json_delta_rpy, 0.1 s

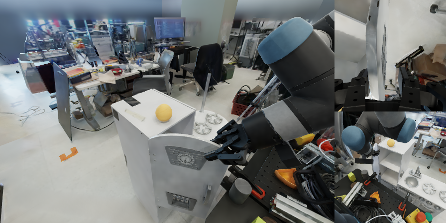R 403 201 484, 59 34 -74, -51 86 -1, 32. Camera 311 462 783, 59 -57 -57, -70 -72 0

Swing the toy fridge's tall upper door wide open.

{"arm": {"position": {"x": -1.4, "y": 3.4, "z": 0.0}, "rotation": {"roll": 0.2, "pitch": -0.1, "yaw": -1.0}}}
